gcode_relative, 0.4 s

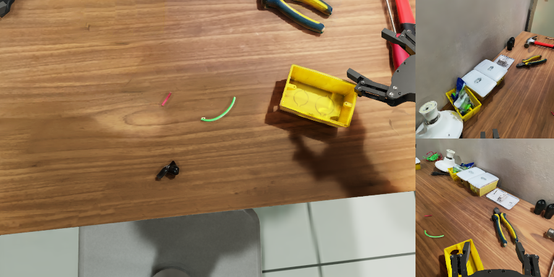R 385 -279 147, 62 67 -41, 74 -68 1, 70. L 443 233 170, 59 -60 -55, -72 -70 -2, 11. Camera 151 0 845, 17 -7 -98, -1 -100 7

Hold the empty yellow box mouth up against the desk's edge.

T1 G91 G1 X-35.3 Y15.0 Z-29.7 A-4.6 B1.2 C13.2 S70.4
T2 G91 G1 X-11.0 Y-39.8 Z-15.3 A6.5 B5.8 C-12.9 S10.3
